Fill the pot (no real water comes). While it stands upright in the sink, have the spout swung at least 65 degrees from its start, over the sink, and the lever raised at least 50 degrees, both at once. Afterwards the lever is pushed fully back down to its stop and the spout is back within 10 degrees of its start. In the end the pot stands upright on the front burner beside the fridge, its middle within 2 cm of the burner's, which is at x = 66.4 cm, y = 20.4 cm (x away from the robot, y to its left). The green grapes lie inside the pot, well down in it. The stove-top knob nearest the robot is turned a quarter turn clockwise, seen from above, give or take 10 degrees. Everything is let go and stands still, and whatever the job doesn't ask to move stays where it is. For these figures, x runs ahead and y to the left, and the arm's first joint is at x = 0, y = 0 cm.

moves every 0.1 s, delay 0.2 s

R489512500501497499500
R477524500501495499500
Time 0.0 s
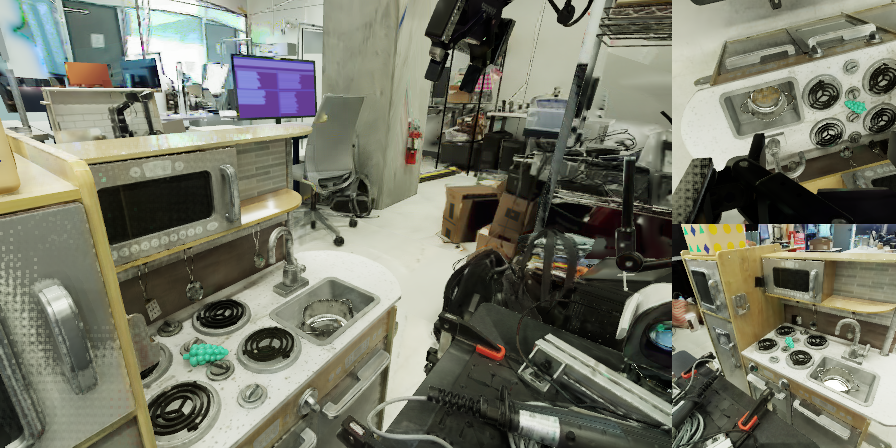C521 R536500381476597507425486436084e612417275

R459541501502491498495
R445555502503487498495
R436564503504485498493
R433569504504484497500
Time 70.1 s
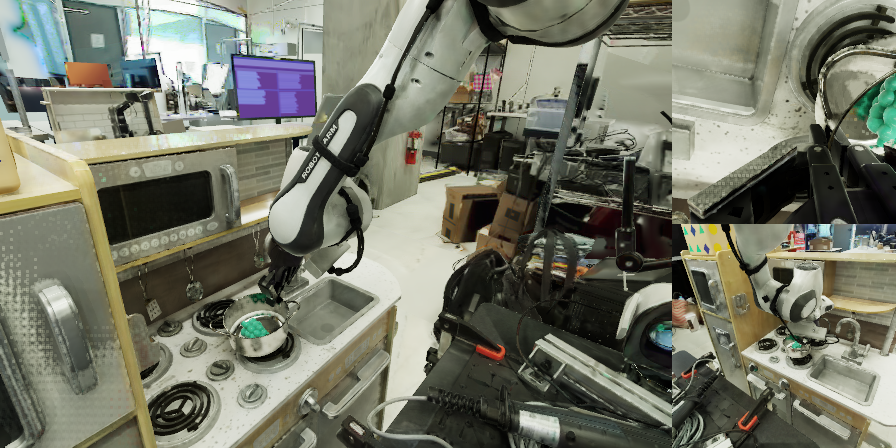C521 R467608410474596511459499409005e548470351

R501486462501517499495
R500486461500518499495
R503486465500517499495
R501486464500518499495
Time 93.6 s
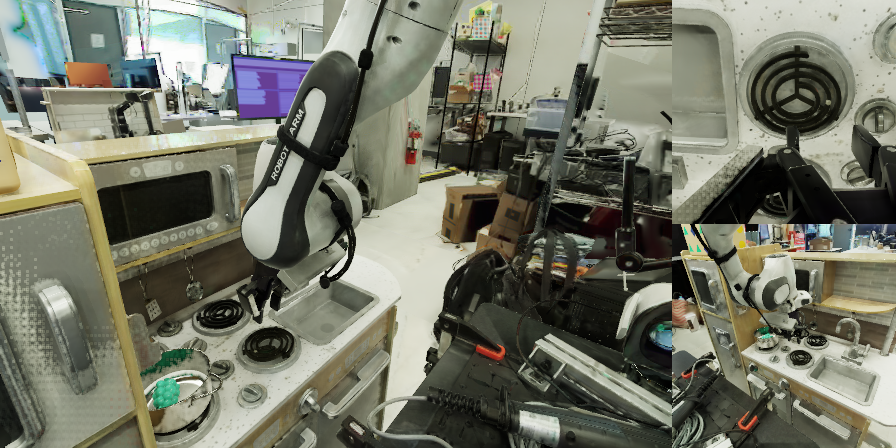C521 R467603393485598514443503418039e536459334

R497498546510511512500
R497498548510511513500
R497498550510511513500
R496498548510511512500
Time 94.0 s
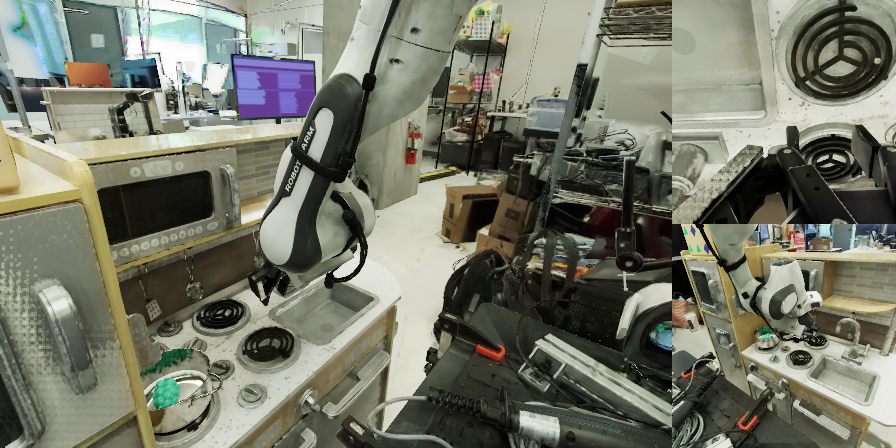C521 R468603406477594525434503425039e537462337

R495498547509510512505
R493498544509509511505
R491498539508508510500
R491498534507507509500
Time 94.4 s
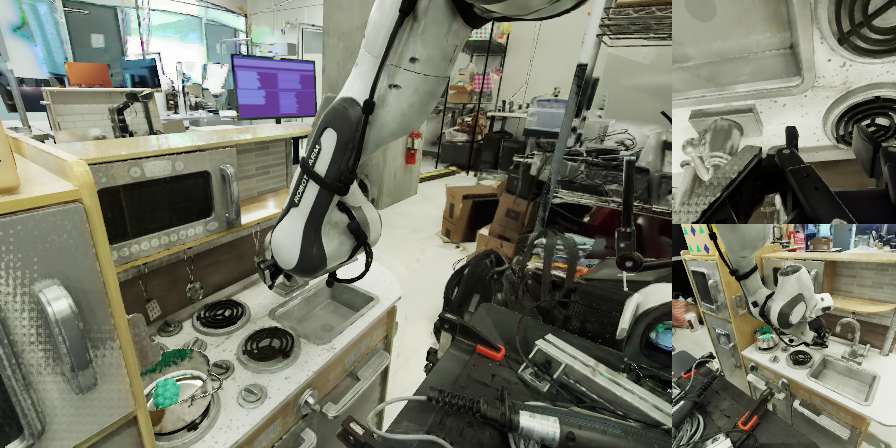C521 R469602420470588536426502433041e538468341

R492498523505505507500
R490498519504504505500
R489498516503503504500
R488497514503502503500
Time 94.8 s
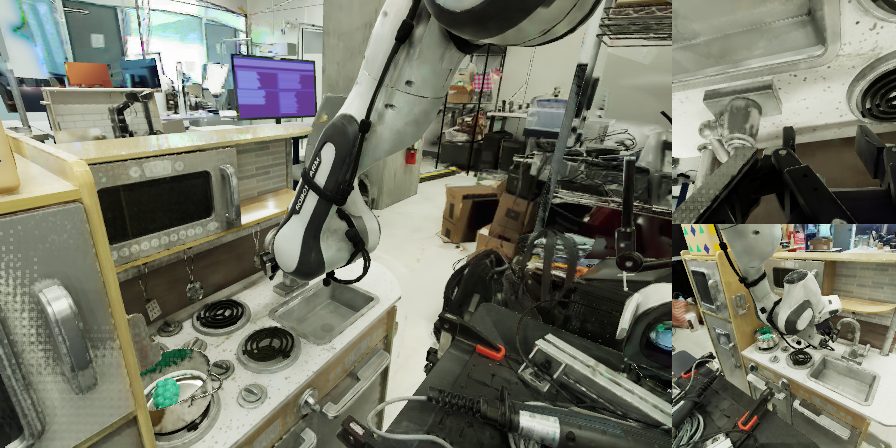C521 R468602430466584543422500438045e538474344

R489498513503501502500
R490499512
R491499512
R491500511
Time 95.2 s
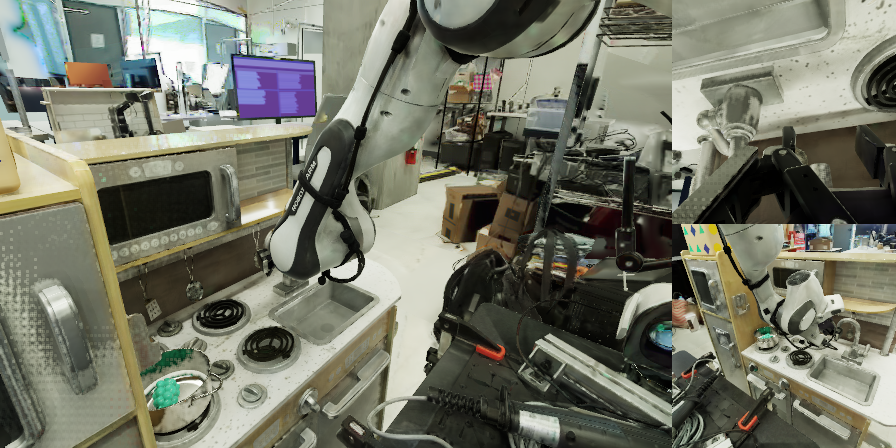C521 R466602434465582545421500439045e538477345

R492500510
R494500507
R496500505
R498500503
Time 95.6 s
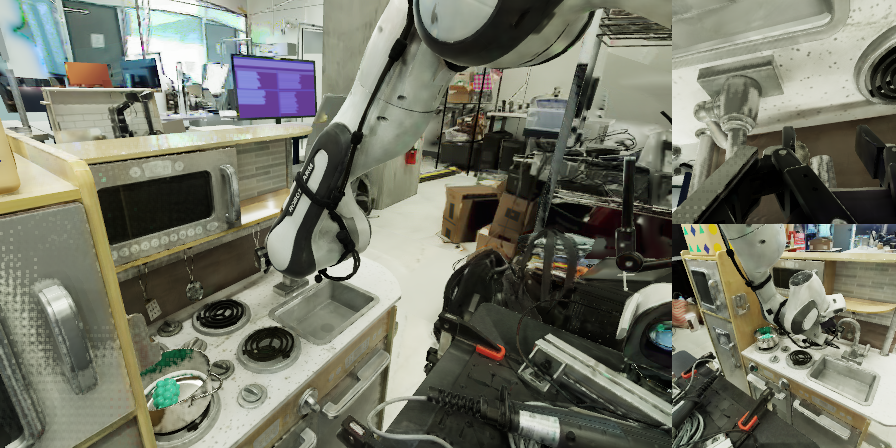C521 R464601436464581546421500439045e538479345

R499500502
R499500502
hold
hold
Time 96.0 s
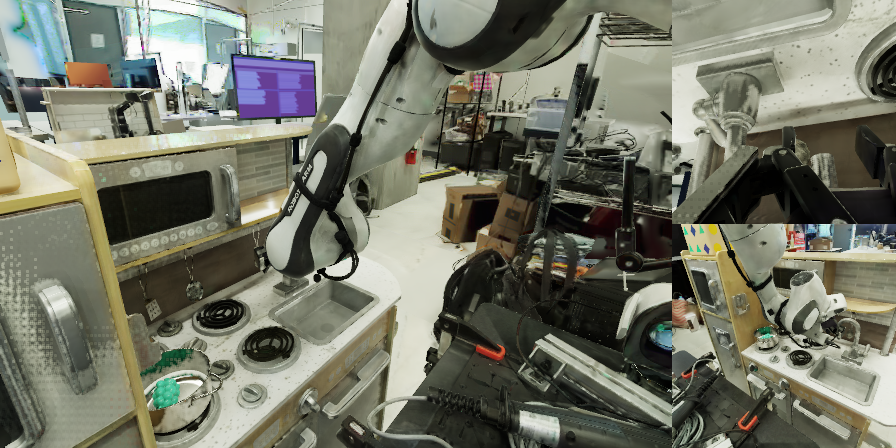C521 R464602437464581546421500439045e537480345

hold
R498500499
hold
hold
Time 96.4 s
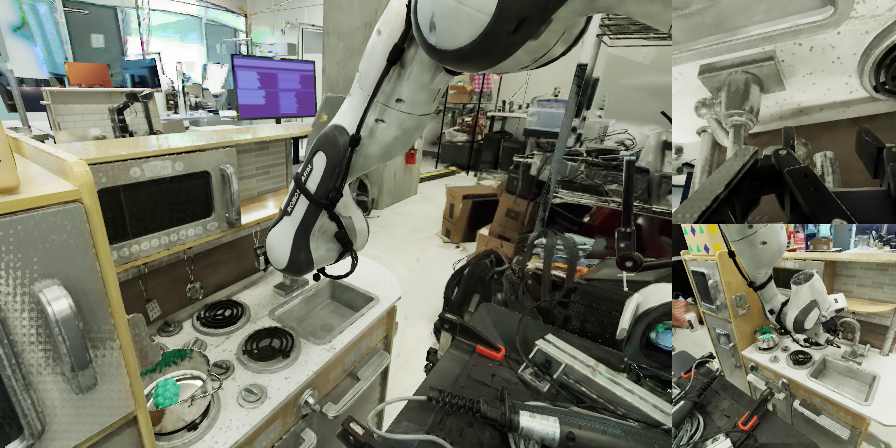C521 R464601438465581546420500439045e537480345

hold
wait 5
R495501505
R490502511
R485502517500500501494
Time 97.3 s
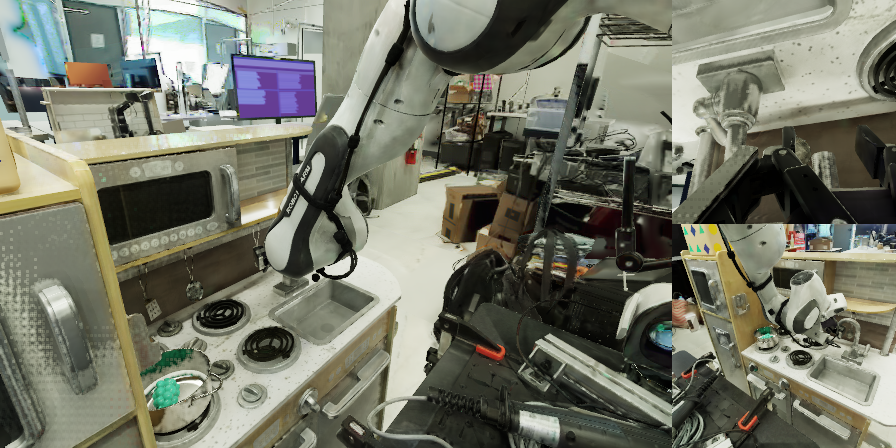C521 R463602438465581546420500439045e537480345

R483503521500501501494
R487503517500501501488
R492503512501500501493
R496503507501500501495
